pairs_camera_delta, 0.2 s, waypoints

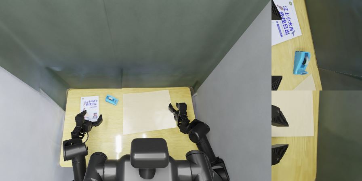R 289 111 1270, -11 -42 90, 99 -9 8, 40. L -296 155 1200, 21 -49 84, 97 23 -11, 108. Camera 1278, -2 -39 -92

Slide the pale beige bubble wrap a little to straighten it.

R: position x=-1 y=+1 z=+13 rotation rx=-0.2 ry=-0.1 rz=-0.1 grip=+1
